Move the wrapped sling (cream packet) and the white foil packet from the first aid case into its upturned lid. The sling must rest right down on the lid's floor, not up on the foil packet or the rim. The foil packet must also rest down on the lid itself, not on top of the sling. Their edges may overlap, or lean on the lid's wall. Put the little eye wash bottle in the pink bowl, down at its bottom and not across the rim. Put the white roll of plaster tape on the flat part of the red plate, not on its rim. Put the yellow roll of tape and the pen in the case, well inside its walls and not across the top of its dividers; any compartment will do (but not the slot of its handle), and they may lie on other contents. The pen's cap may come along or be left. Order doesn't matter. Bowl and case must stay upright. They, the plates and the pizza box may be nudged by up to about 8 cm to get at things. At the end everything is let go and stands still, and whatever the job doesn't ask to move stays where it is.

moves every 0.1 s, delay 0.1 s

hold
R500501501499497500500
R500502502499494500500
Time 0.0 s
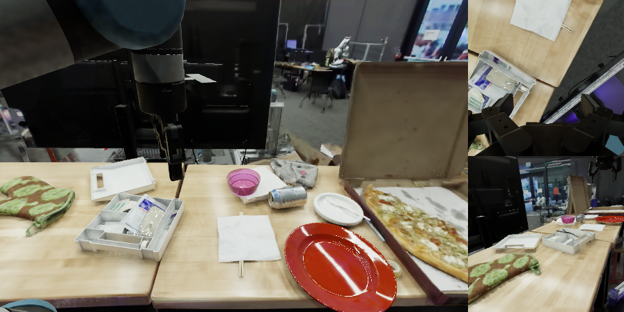C528 R471560343500600499545499411085

R499504503498490499500
R499506505497485499500
R498509506496481499500
R498511508495476499500
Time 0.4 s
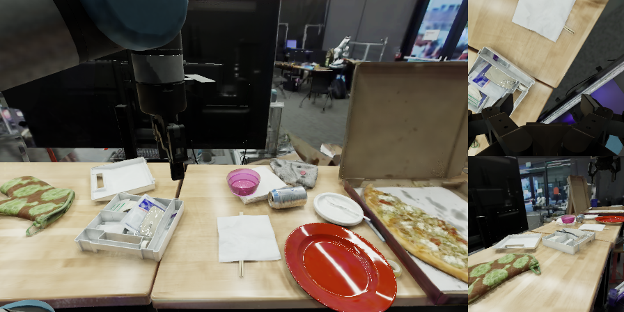C528 R471560343501600498551498414085

R497513509494472499500
R496515511493468499500
R495517512493464499500
R495519514492460499500
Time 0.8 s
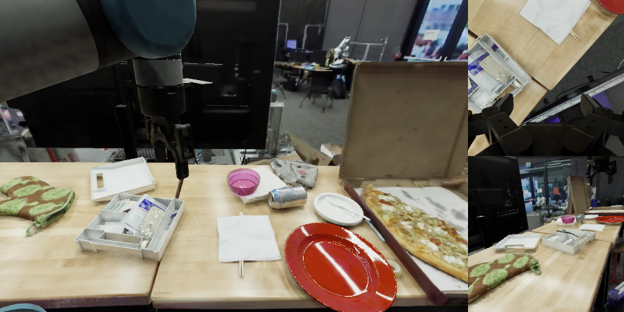C528 R470563345503600494569494427085

R494520515491457500500
R492522516490454500500
R491523517488451500500
R489524519487449500500
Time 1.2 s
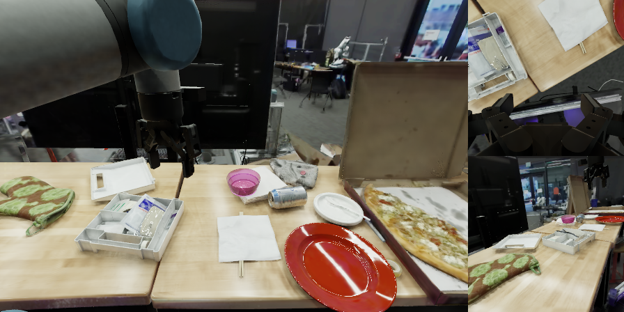C528 R469567349507599489589489456085

R488525520486446501500
R486526521485444501500
R485527522484442502500
R483527522483441502500
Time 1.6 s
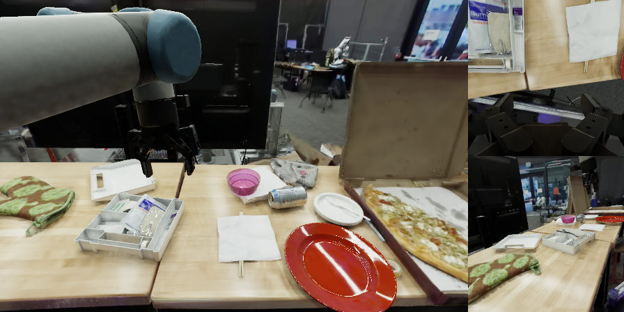C528 R466572354513598483599487500085

R481528523482440502500
R479528523481439502500
R477529523480439503500
R475529524479438503500
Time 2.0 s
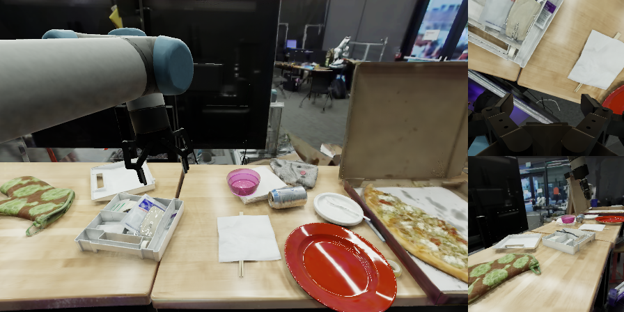C528 R461579360523595477584493554085

R474530523478438503500
R472530523477439503500
R471529523476439502500
R469529522475440502500
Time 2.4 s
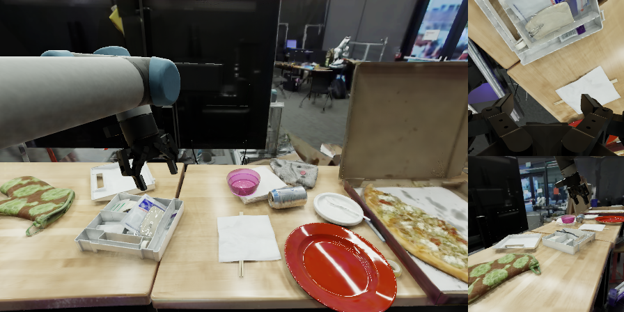C528 R455584365532591475551505586085

R468529521474441502500
R467528520474442501500
R466528519473444501500
R465527517473445500500
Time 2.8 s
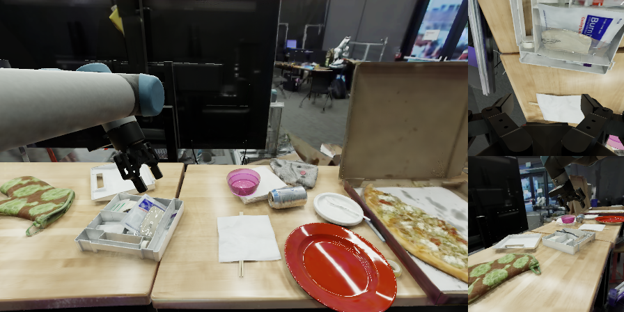C528 R447591371545586476499527596085

R465526516473447500500
R465526514473450499500
R465525513474452499500
R466524512474455498500
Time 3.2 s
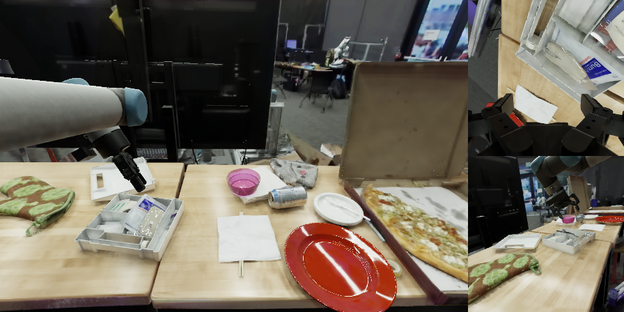C528 R440596374554582479464545582085

R467522510475458498500
R468521509476460498500
R470520508477463497500
R472518506479467497500
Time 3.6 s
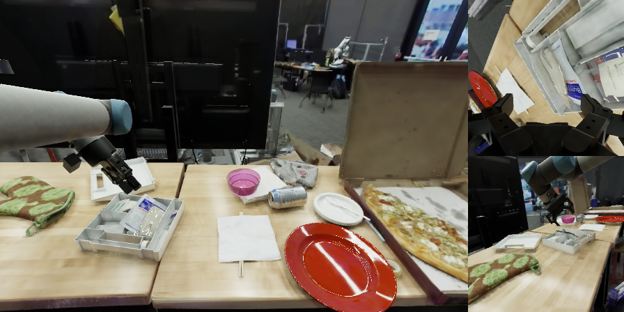C528 R431602377562577485438561550085

R474517505481470497500
R476515504483474497500
R479514503485477497500
R483512502487481497500
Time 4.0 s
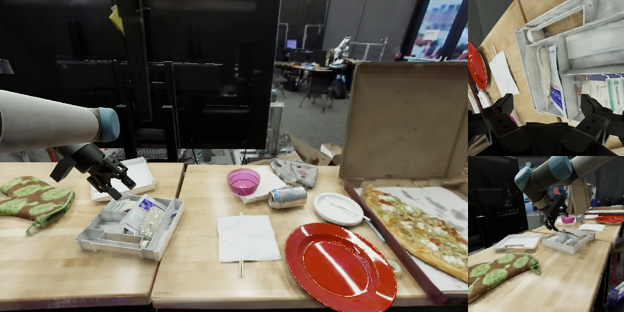C528 R425605379567573489430568524085

R487510501489485498500
R491508500492489498500
R494506499495493499500
R497504499497496499500
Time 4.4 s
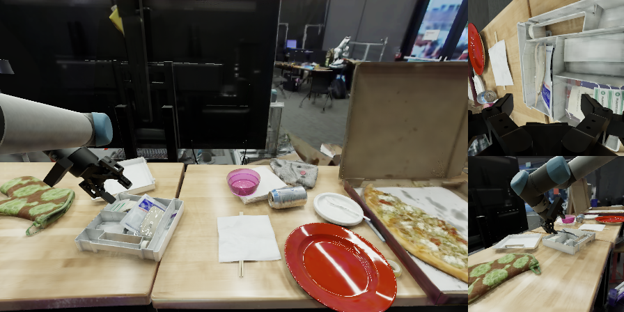C528 R422606380570571492430570510085

R498504499
R499503499
R500503498
R500503498
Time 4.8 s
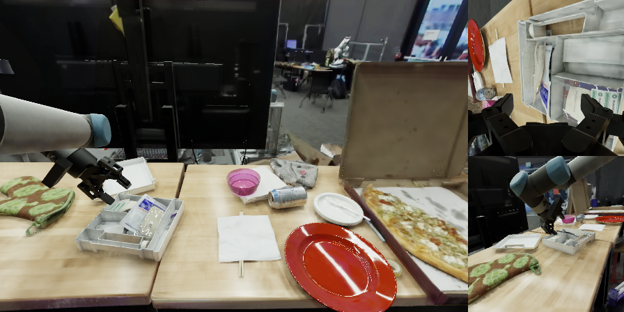C528 R422607380570571492430571508085

R500502499
hold
hold
hold
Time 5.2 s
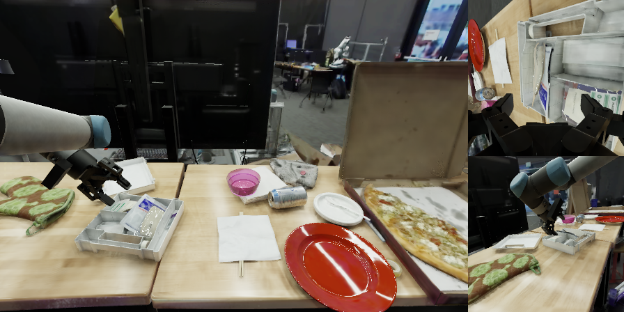C528 R422607379570570492430571508085

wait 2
R504504500500500500460
R508508500500500500460
R511512501500501500460
R513514501
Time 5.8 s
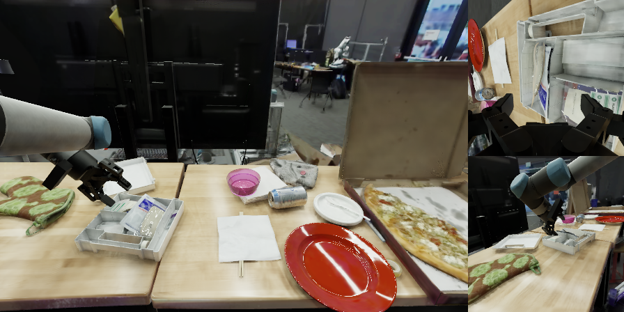C528 R422608379570570492430571508078

R511512501500501500460
R511512500500500500460
R510511500500500500472
R510511499500500500472
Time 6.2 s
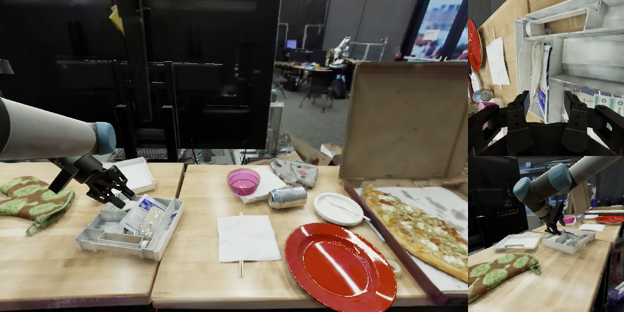C528 R425611379570571492430571508040

R511510499500500500483
R511509499
R510508499
R509505499
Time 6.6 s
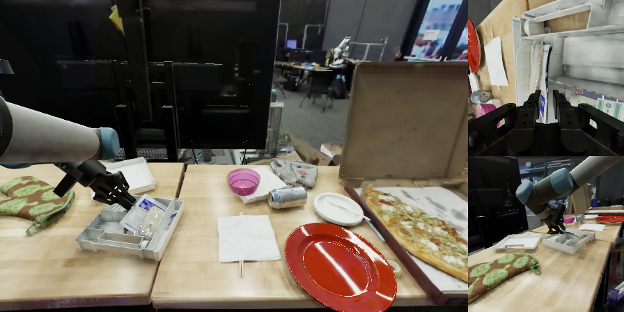C528 R427614379570570492430571508017

R508503499
R507499500
R506495500
R506492500
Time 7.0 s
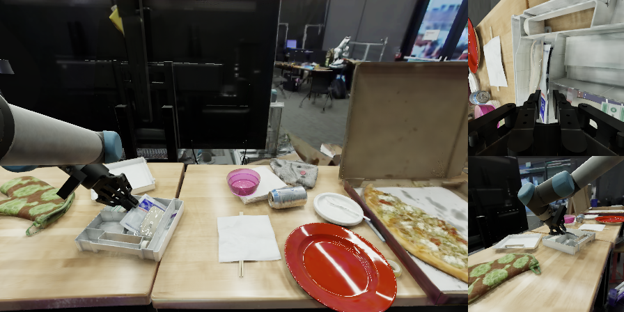C528 R429615379571570492430571507017

R507490499
R507491499
R507492499
R507494499
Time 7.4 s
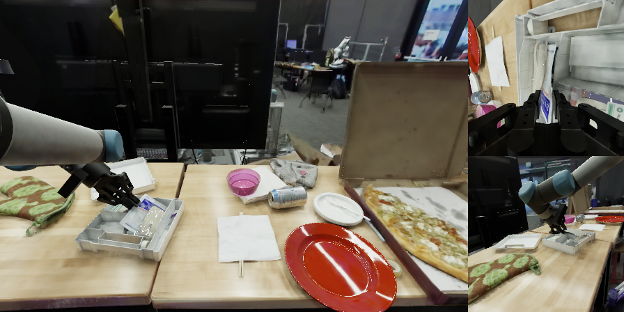C528 R430613379570570492430571507017

R506496499
R506497500
R506498500
R506498500
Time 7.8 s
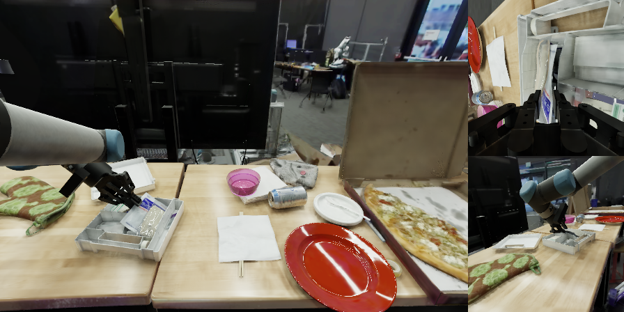C528 R431613379571570491430571507017

R506498500
R505498499
R504497499
R503497499
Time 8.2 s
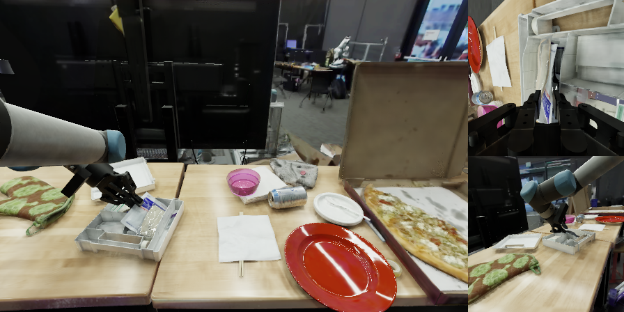C528 R432613379571570491430571507017

R502497500
R502497500
R501497500
R501498500
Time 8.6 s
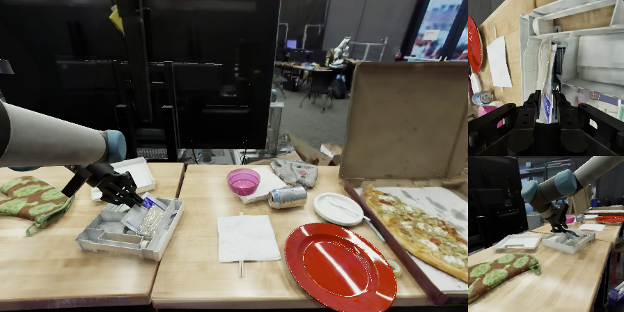C528 R433613379570570492430571508017

hold
hold
hold
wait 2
R500501500500500500483
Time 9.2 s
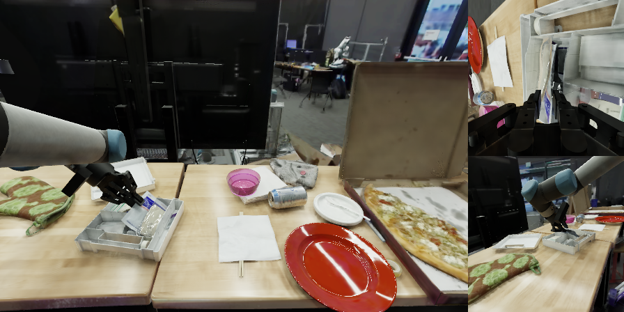C528 R433612379570571492430571508017

R500501500500500500483
R500501500500500500483
hold
R500500500500500500494
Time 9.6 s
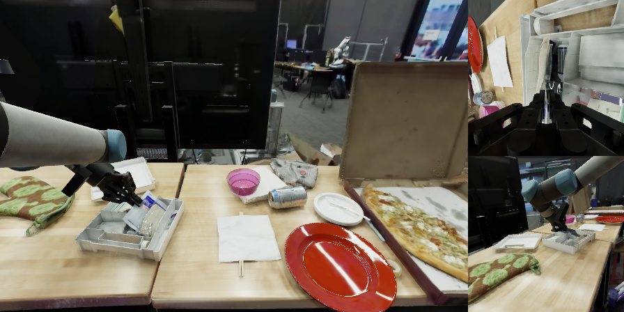C528 R433613379570571492430571508006

R500500500500500500495
R500500500500500500495
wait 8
R497501501499500495495
R494503501498501489495
R491502501497501482495
R488502502497500476495
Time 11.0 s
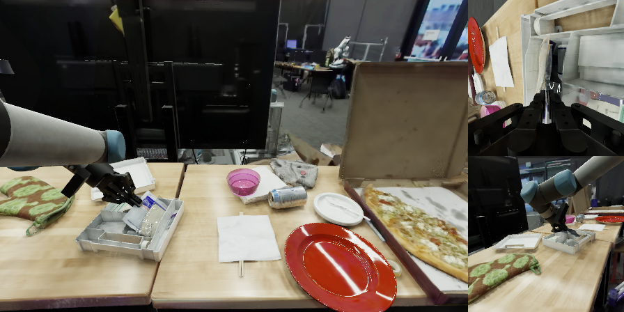C528 R432613379574567491434575508005

R487499502497500471495
R486497503496499469495
R487492503496499467495
R487487504496499467495
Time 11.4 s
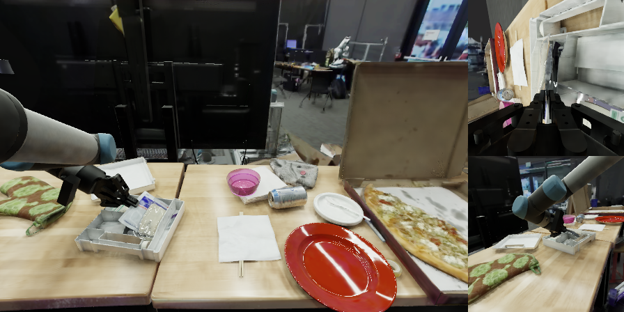C528 R430613378586550489450587506005

R486476504497499472495
R485465504498499476495
R487469504498499484495
R490477503499499490495
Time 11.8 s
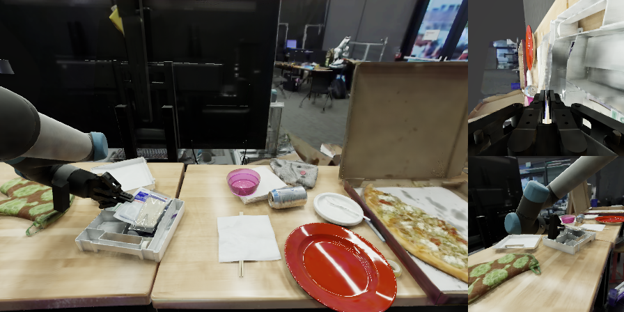C528 R427607379596525488475597503005

R494486502499499495495
R496493502
R497497501
R498499501
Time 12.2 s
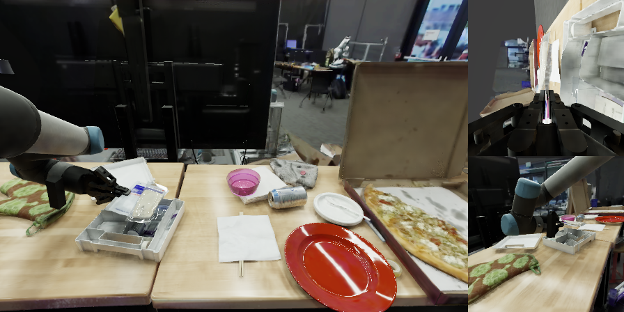C528 R425603379597521488479598502005

hold
hold
hold
hold
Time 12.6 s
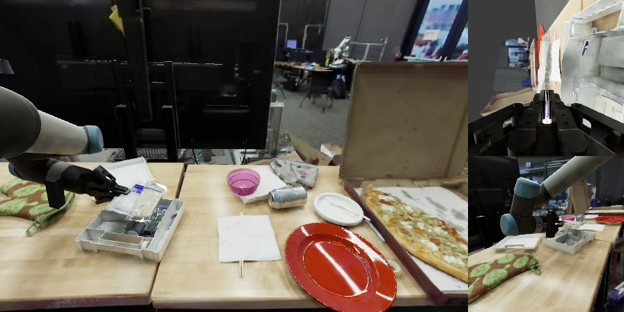C528 R425603380597521488479598502005

hold
R495502506501498500495
R481507520500492502495
R459514541500484503495
R432519561500474504495
R405521576500466503495
R418516562500472502495
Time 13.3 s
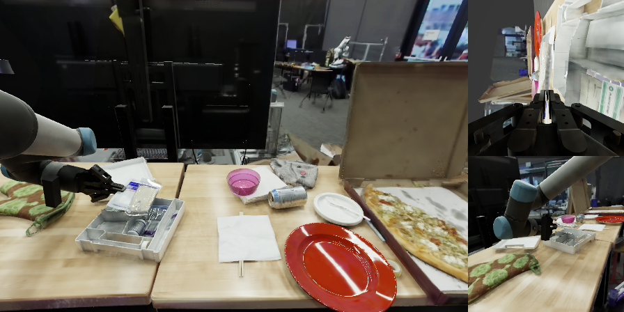C528 R414607390597524503476597499005

R402513562500469501495
R392509557500468499495
R384506553501467498495
R387503544501469496495
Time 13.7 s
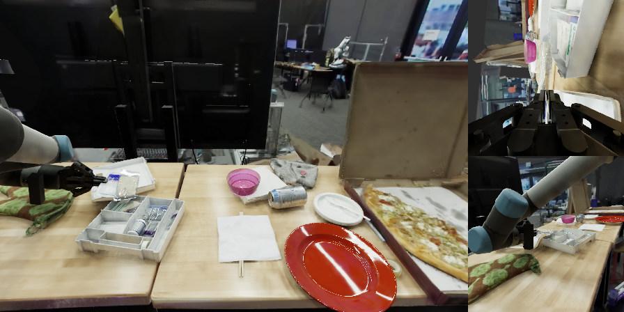C528 R393610404594524525477597493005

R408500531502475496495
R437499518501483497495
R462499510501490498495
R480499504500495499495
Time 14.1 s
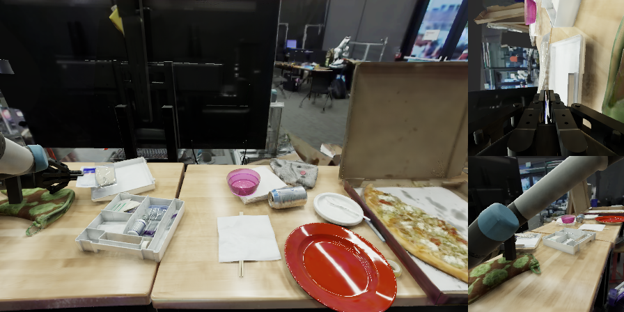C528 R370610413586522546481598490005

R491500502
R496500501
hold
hold
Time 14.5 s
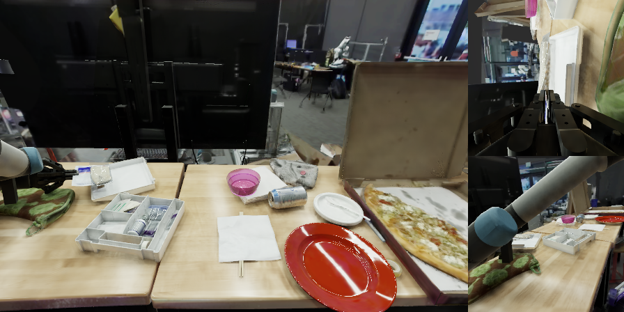C528 R367610413585521548482598489005

hold
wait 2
R505504500498501505495
R509508500495501511495
R510510501492501515495
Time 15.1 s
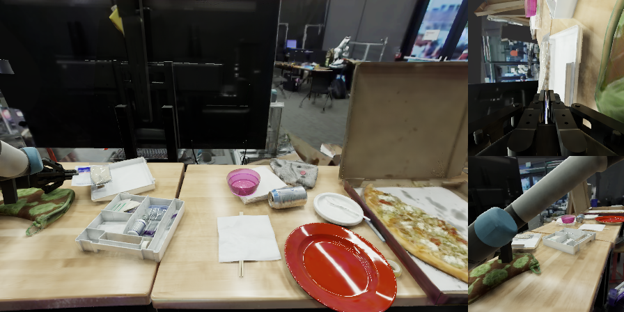C528 R367611413585522548481598488005

R510510501490501519495
R509507502488500522495
R509504503487500524495
R510499504487500525495
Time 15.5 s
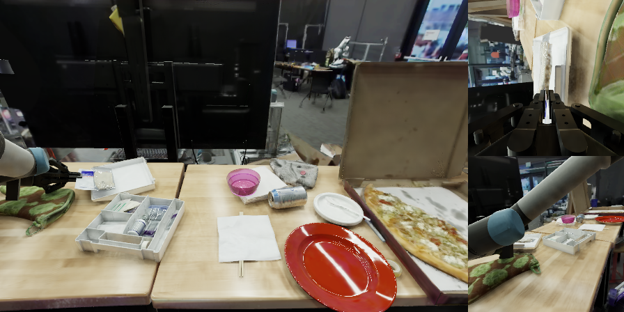C528 R369614414580540544465592480005

R510494505487500525495
R511489505487500526495
R512485505486500526495
R511483505487500524495
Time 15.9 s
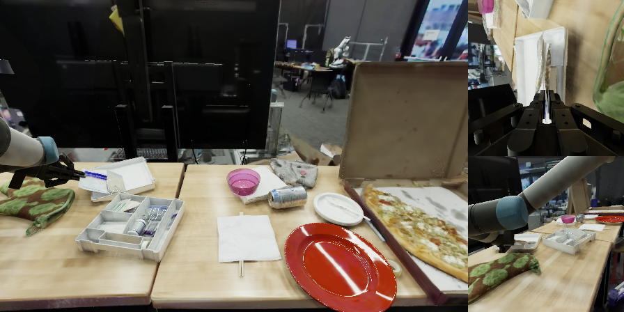C528 R371614415571558539450581471005

R509481504488500523495
R504479502491500518495
R500477499493500515495
R497474498497500508495
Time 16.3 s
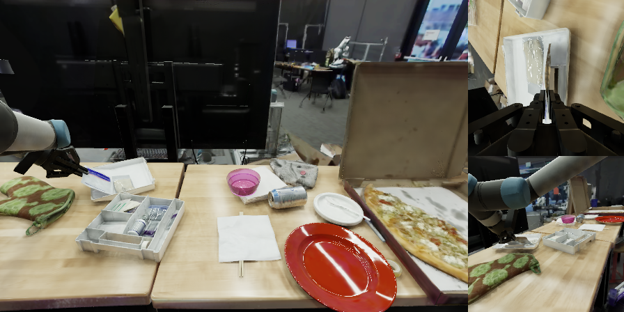C528 R373610416558575531435566462005

R496471497499500503495
R497476497
R498482498
R499487498
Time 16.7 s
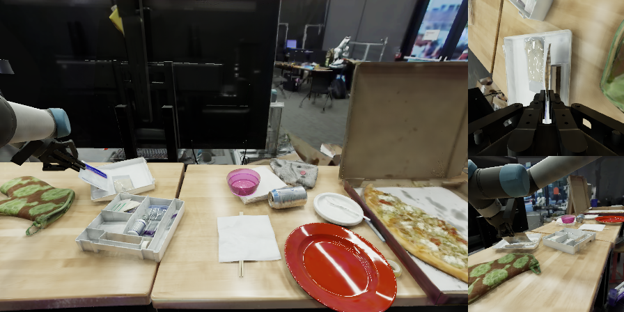C528 R372605416556577530433564461005

R500491498
R500493499
R500494499
R500495499
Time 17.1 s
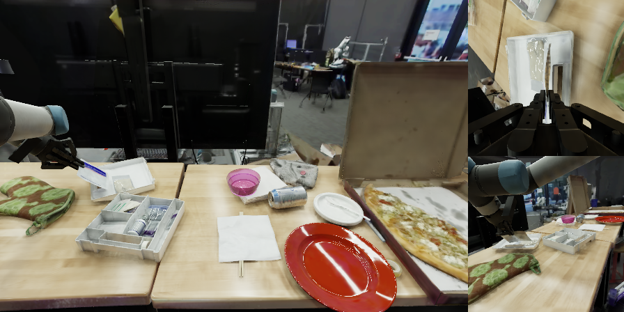C528 R372603415556577531433564461005

R500497499
hold
hold
hold
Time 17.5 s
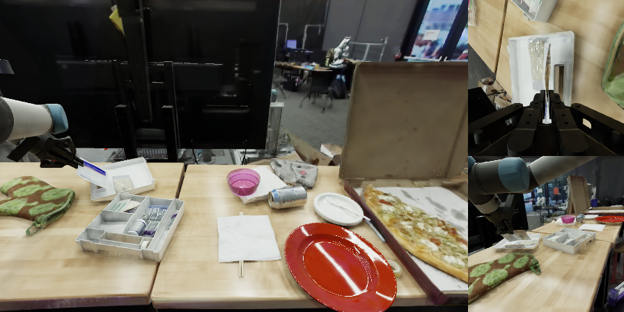C528 R372602415556577531433564462005

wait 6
R505505511501500498495
R518513535504499494495
R536525564508499488495
R555534587510499483495
R566539593511500480495
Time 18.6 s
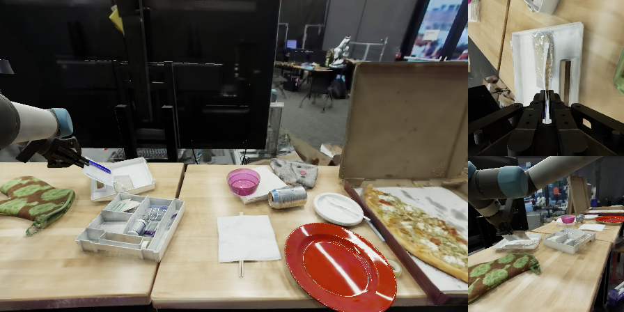C528 R377606424560572535437569464005

R561535579509501482495
R546526555506501487495
R530516533504501492495
R517509518502501495495
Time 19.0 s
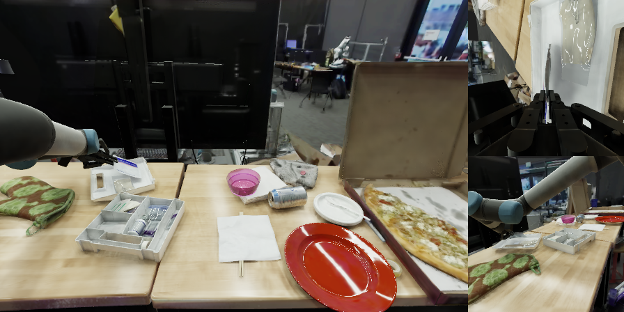C528 R390613442569561539447580470005

R509505509
R505503505
R503502503
R502501503
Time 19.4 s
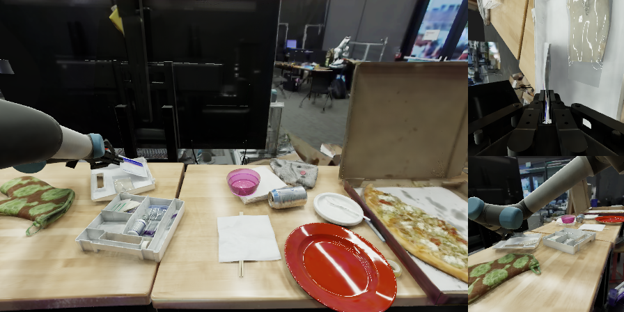C528 R391614444571559540449581471005

R501501502
hold
hold
hold
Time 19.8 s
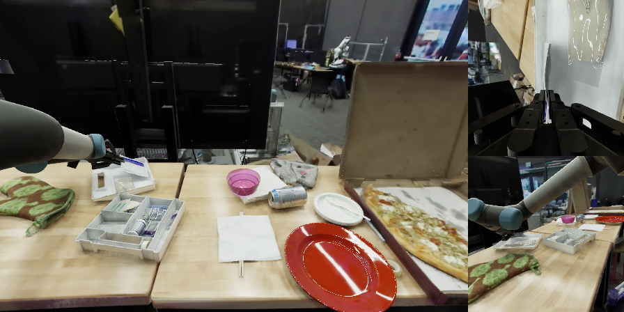C528 R392615445571558540449581471005

hold
hold
R501504499498500503535
R501509500497500506535
R499513499494500512535
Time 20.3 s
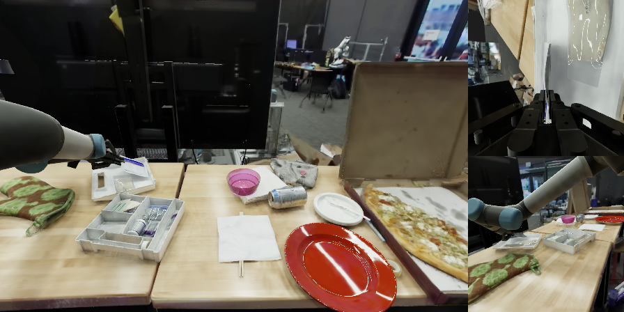C528 R392616445570559539448580470005

R497516498491500517535
R495515496488500522524
R493513496487500525509
R493506496486500526500
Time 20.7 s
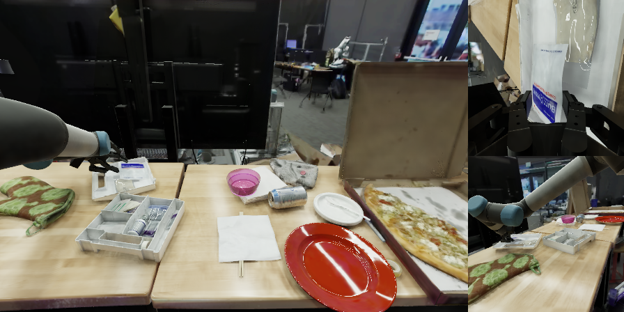C528 R391620444563570534439571465040

R493500496486500527500
R494486497486500526500
R495473497487500526500
R497456499487500525500
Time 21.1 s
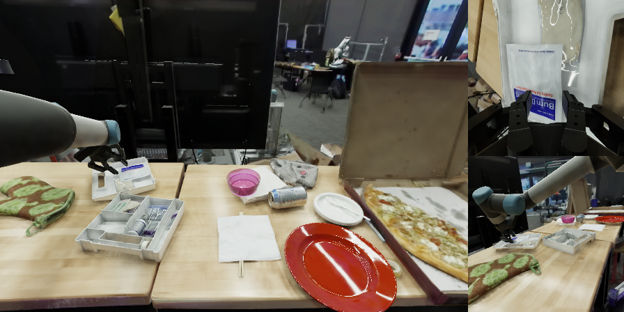C528 R390622443546586524426552457040

R499444499488500524500
R500451500491500518500
R500463500494500512500
R500475499497500507500
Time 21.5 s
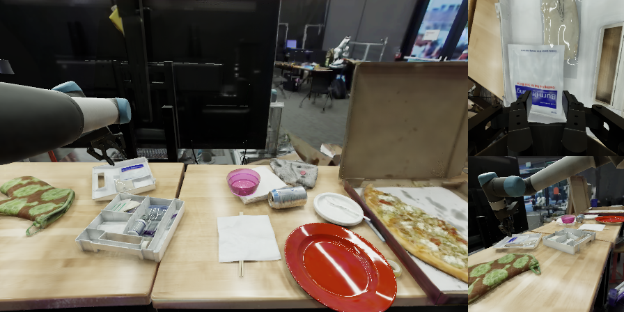C528 R390612443529595514418532453040

R500485499499500504500
R500490499
R500493500
R500494500
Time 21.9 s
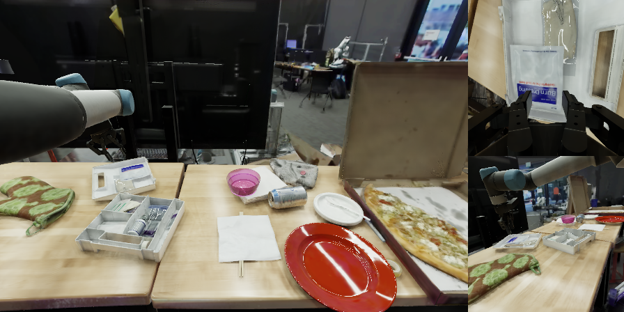C528 R390608443524596512416527452040

R500496500
R500498500
hold
hold
